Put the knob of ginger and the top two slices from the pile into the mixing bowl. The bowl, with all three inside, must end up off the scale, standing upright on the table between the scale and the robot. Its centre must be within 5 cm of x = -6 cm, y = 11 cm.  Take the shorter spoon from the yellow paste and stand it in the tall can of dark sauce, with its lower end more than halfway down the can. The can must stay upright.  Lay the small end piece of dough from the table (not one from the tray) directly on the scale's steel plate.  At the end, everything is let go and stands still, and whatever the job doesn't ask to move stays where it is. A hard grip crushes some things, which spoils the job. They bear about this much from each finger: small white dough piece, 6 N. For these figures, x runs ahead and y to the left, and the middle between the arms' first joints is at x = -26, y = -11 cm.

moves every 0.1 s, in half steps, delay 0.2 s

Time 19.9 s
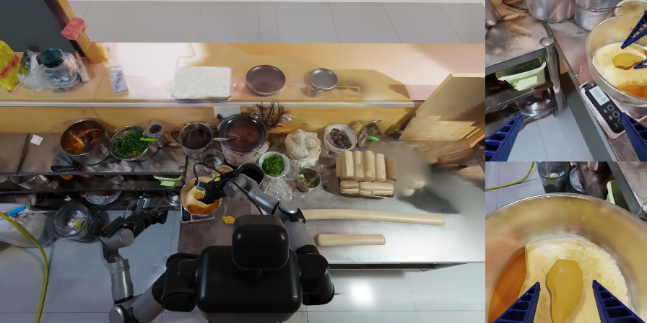C560 R450820383427567510514500599055e550757334 L407798361532558575592498462104e405767250

R604448490495508495500 L564518509489516524500
R624458489495508493500 L607514512485532536492
R620462490497510494500 L626512507478542547492
R624472493497512492505 L635502500478550547490
R624478493497512492505 L634496490478554545494
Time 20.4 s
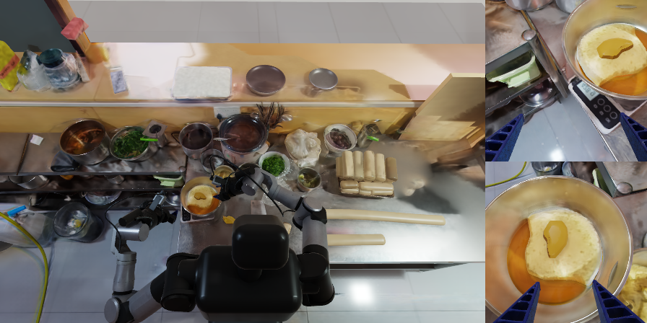C560 R473807383430570513521502598055e574753336 L420802363528572563585512449099e401764258

R627484497495514493505 L629496482478558543491
R629488499495516493500 L626494479477562539493
R629490501495516493500e583490454 L624500477476562534490
R629494499495516493500e576492449 L624504479478562531493
R629494501495518493500 L625526481479562525490e590490643
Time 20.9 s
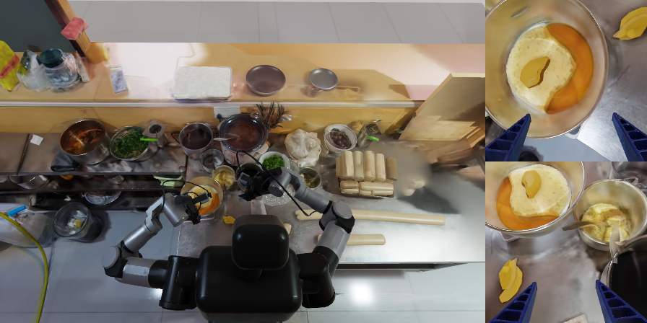C560 R507803382438576519534504594062e600747329 L453802358520592532542522412085e396754295

R632494502497518492500 L621544484481560521493e597488616
R632494502497516494505 L595580489480556517491
R631494500497516494505 L580604497482554513494
R630494503497516494505 L547608502485542510493
R627494501497516494500e541478444 L529598506489532506495e543510518
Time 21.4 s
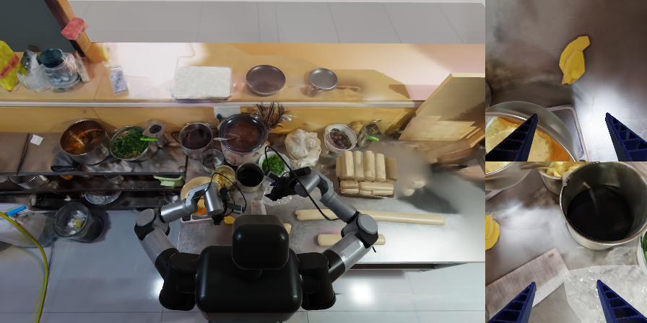C560 R541801383446580525548505588065e617742316 L483815354512599506485508401071e418755325

R611494503499514496500e532484451 L511574505495518505500e522502511
R595496501500512498500 L503550504499508504500
R567498501500508498500 L502524502
R547500502 L500508500
R520498501
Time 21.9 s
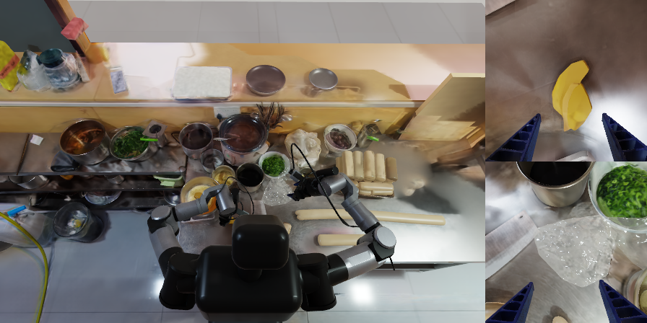C560 R569800383452583530558504582069e626735304 L488834355508600498465501406065e427759328

R510500501
hold
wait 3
L498506500
L498508498498498498500
L496510499
